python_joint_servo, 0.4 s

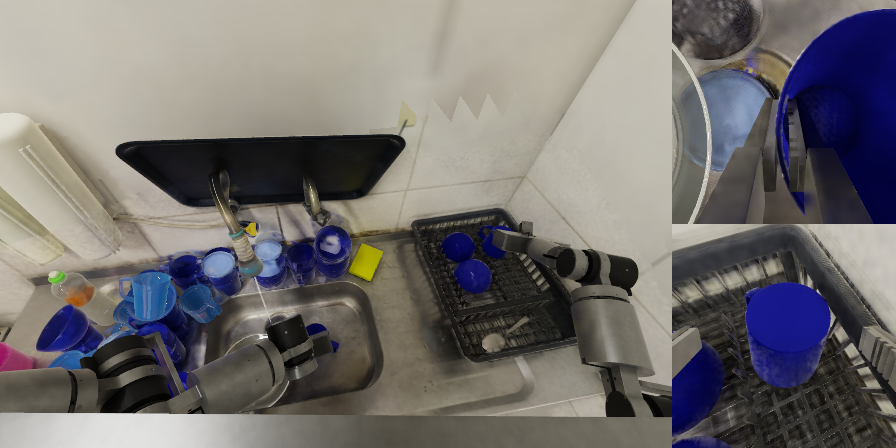R joints 125 -74 -83 -61 9 47 -1, 620 -513 262, 76 -18 -63, -23 -97 0, 78. L joints -111 -115 -47 31 35 -52 93, 377 91 68, 47 9 -88, 32 -95 7, 5. Torso joints 152. Base. Camera 81 -2 923, 66 0 -75, 1 -100 0
right.servo_j([2.179, -1.292, -1.450, -1.072, 0.165, 0.828, -0.012])
right.gripper.move(0.078)
left.servo_j([-1.931, -2.001, -0.812, 0.539, 0.605, -0.916, 1.620])
left.gripper.move(0.005)
torso.move(0.152)
base.move(0.000, 0.000, 0.000)

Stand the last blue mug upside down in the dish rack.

left.servo_j([-1.883, -1.929, -0.730, 0.866, 0.481, -1.133, 1.742])
left.gripper.move(0.000)
